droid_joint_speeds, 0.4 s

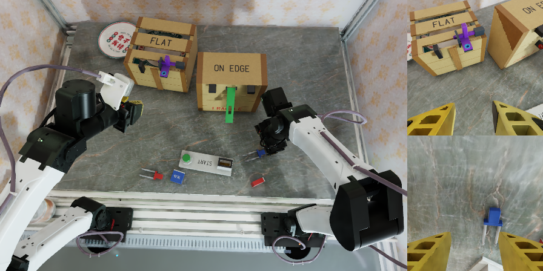R joints 17 88 55 -52 -1 86, 258 -215 66, 8 5 -100, -92 -37 -10, 48. L joints -17 60 57 -35 6 6, 300 178 249, 70 -36 -62, -45 -89 0, 37. Camera 10 -29 844, 32 2 -95, 3 -100 -1

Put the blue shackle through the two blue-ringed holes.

[0.01, 0.01, 0.01, -0.01, 0.01, 0.01, 0.50, 0.00, 0.00, 0.00, 0.00, 0.00, 0.00, 0.62]
